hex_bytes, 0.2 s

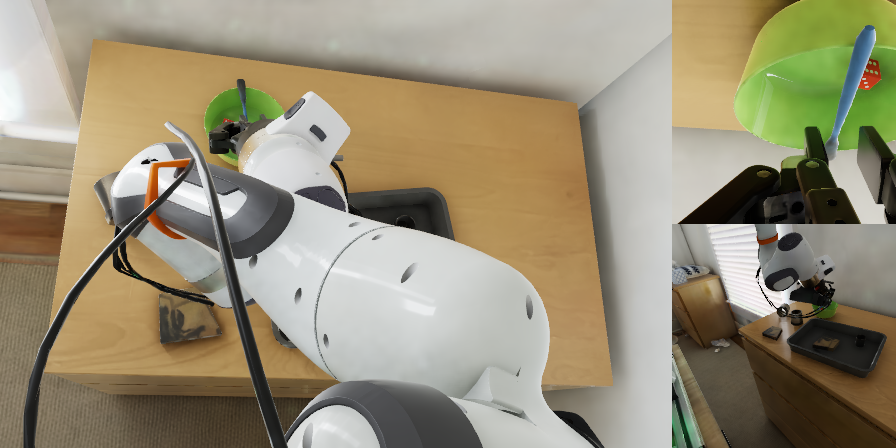R 62 770 394, -10 75 65, -99 0 -15, 24. Camera 850, 22 93 31, 97 -23 0

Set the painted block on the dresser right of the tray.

8977797407FD8CA80E444
